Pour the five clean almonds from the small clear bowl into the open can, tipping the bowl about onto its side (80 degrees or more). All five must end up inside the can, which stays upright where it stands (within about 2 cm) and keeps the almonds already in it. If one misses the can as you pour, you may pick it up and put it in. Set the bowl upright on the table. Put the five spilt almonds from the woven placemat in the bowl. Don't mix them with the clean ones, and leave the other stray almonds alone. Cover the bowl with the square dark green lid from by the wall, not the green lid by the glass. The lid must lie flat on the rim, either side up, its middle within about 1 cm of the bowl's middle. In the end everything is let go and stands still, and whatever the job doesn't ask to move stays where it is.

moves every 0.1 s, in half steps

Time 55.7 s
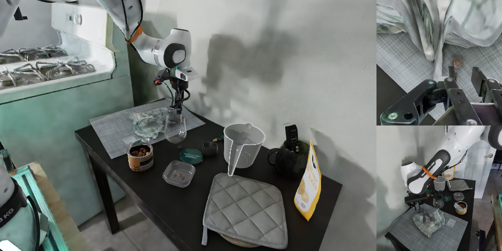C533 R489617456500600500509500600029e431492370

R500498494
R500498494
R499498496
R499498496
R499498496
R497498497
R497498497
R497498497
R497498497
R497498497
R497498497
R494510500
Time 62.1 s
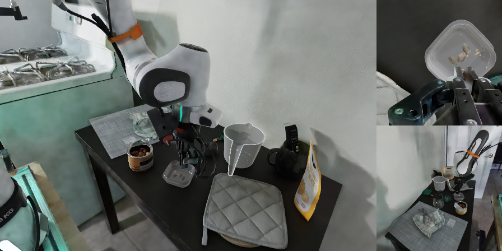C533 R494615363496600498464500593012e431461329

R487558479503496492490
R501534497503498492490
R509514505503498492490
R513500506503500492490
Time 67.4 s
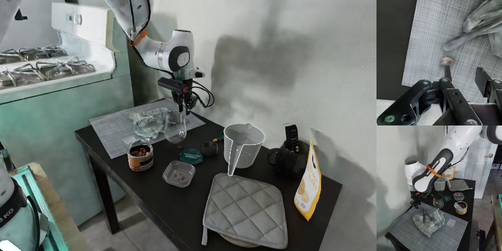C533 R495617455504600505424500565039e437490366

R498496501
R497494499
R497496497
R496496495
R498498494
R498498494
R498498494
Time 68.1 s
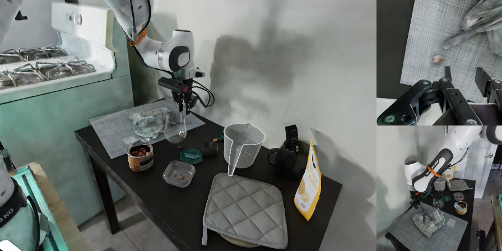C533 R495617456504600505424500565039e437491366

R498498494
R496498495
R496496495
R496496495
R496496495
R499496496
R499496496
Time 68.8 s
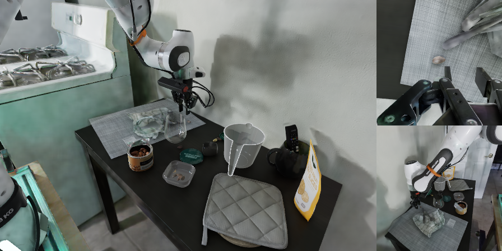C533 R495617455504600505423500564039e437491366

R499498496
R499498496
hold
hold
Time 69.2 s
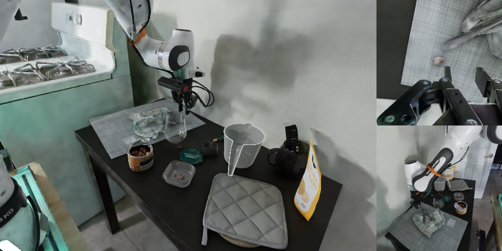C533 R494616455504600505423500564039e437490366

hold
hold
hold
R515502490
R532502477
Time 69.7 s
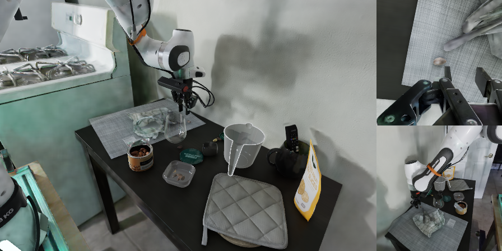C533 R495616454504600504423500564039e437490365

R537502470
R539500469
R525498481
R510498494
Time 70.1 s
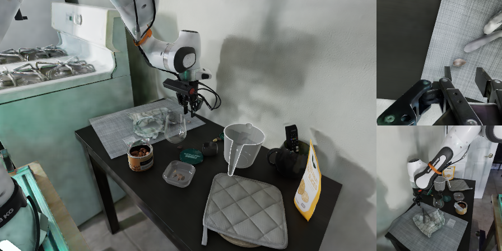C533 R501616449504600504423500564039e439490364

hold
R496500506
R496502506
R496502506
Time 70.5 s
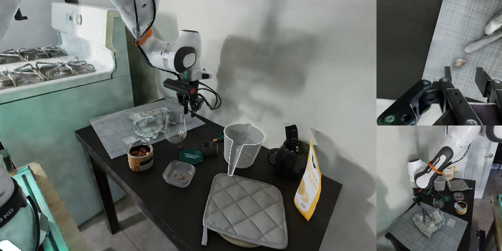C533 R501616449504600504423500564039e439489364

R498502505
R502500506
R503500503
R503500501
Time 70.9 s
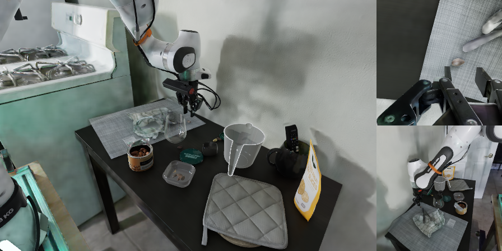C533 R500616450504600505423500564039e439489364

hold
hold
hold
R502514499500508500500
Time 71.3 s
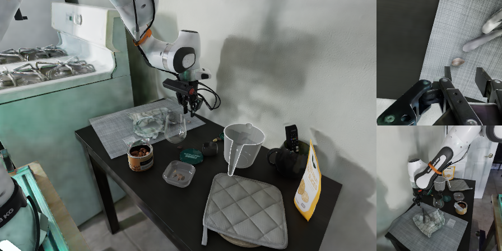C533 R500616450504600505423500564039e439489364

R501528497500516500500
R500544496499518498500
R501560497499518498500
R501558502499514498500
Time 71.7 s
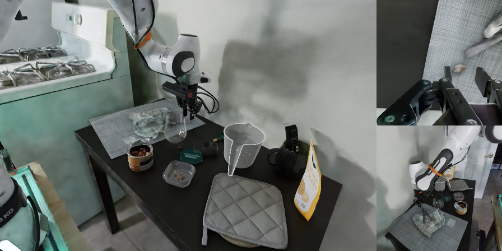C533 R500620448504600505427499568039e439490364

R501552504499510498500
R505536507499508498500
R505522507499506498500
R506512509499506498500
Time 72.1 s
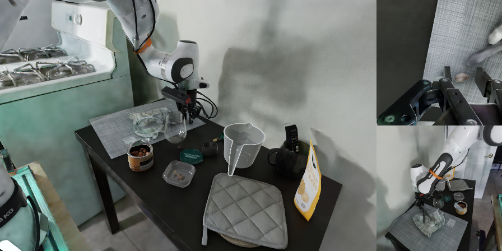C533 R499625448504600505428499569039e440492366

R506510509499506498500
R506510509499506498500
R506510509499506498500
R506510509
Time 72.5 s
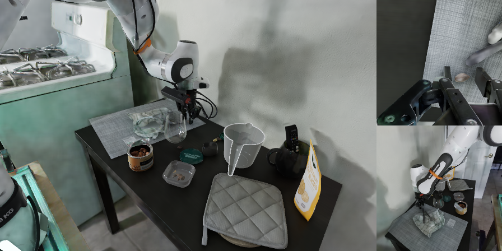C533 R499625448504600505429499570039e439493366

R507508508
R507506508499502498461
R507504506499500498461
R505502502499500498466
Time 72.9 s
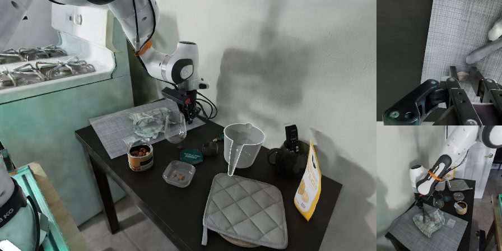C533 R500626449505600505430500571022e439494367

R502500499500500500476
R499500498500500500481
R499500496500500500481
R499500496500500500481
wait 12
R499480496
R499462496
R503414481
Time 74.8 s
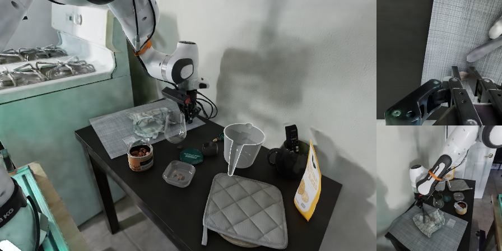C533 R500625449506600505430500571019e439493366

R508368467498502501490
R519356419497512503490
R526362373496522506490
R529404331495534509490
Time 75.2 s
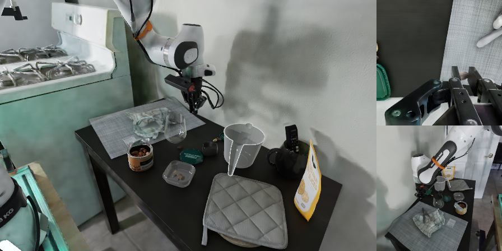C533 R506608441507600506435500576019e437482358

R526442308496540510490
R504470300496546510490
R484482306498548512490
R458482316502550510490
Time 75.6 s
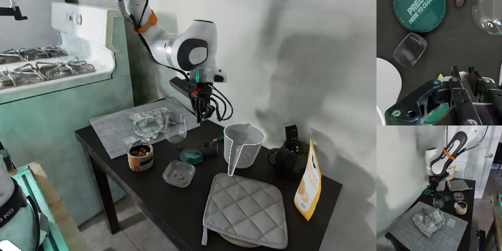C533 R511605410505600500453503588019e436472346

R442480323504550509490
R426480327505550507490
R417480331507550506490
R415500338506546504490
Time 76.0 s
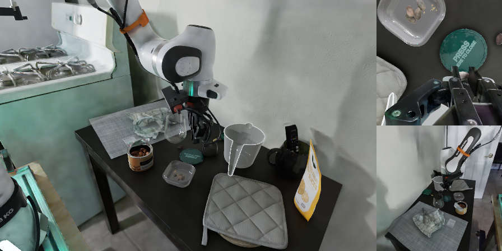C533 R503607383502600498476503597019e431464335

R419520343506542504490
R437550381505530502490
R456574417505520502490
R478570461504512500490
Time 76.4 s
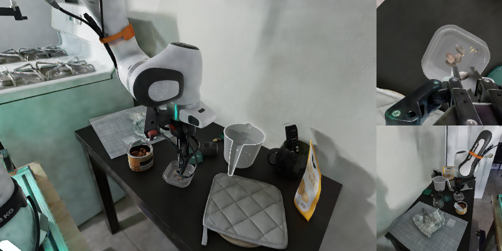C533 R493615364500600498491502600019e429461329

R496560491504504500490
R511538506
R518520512
R520506513
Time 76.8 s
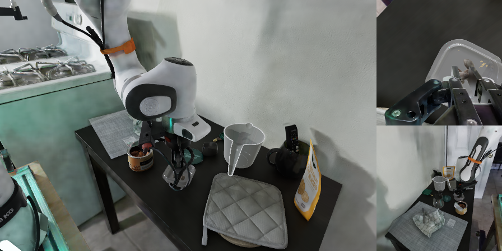C533 R491621362500600498492502600019e432463333

R523498514
R523496514504498500514
R520496511503498501508
R511500506501498502508
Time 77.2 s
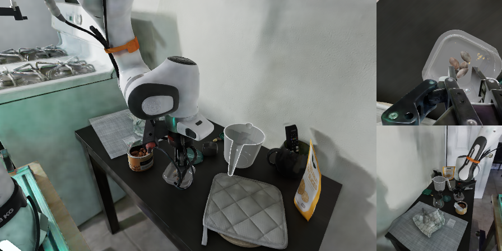C533 R494621363501600500492500600027e433463333

R503502503
R496502500
R493502499
R493500499
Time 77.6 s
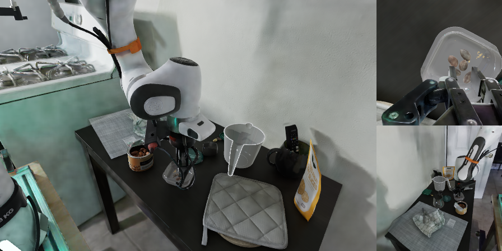C533 R494621364500600500491500600027e434464334

R496498500
hold
hold
hold
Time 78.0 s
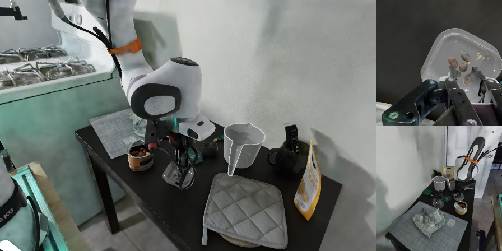C533 R494621364500600500491500600027e433464333

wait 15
R499480498
R499460498
R515420522501508497500
R531388546500514496500
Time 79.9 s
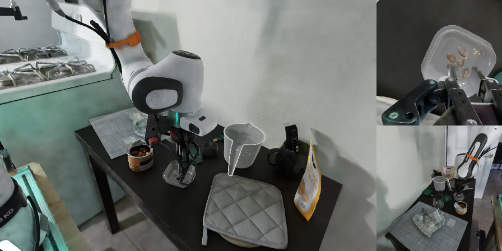C533 R495616365499600500493500600027e431462331

R554394592501536491500
R572414631499556487500
R585452653498572486513
R593488665496580484513
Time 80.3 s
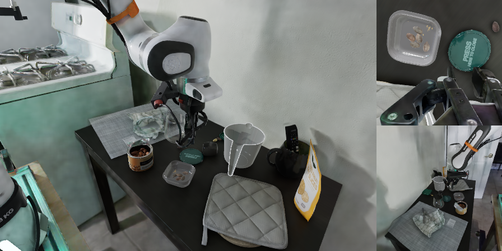C533 R502600383504600504520495598035e426460330

R607518664493584483510
R623538662491584484500
R648556643490576485500
R668568628490568485500
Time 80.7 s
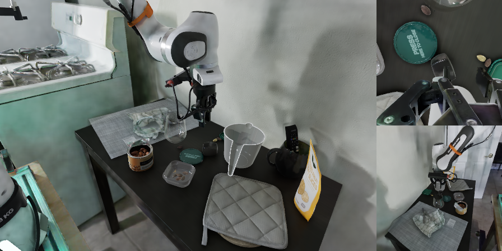C533 R517599405511599501556493582041e432469345

R667586588491548489500
R656602556493530492500
R616602526494516496500
R581594513497510497500
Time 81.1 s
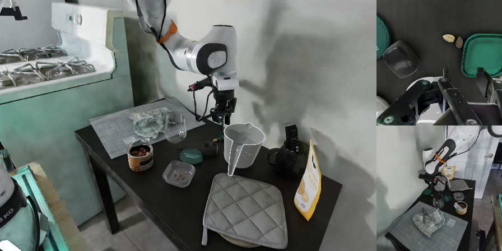C533 R536609412514599496568493573041e441483357

R546570512497506499500
R522546517
R510530520
R507524517
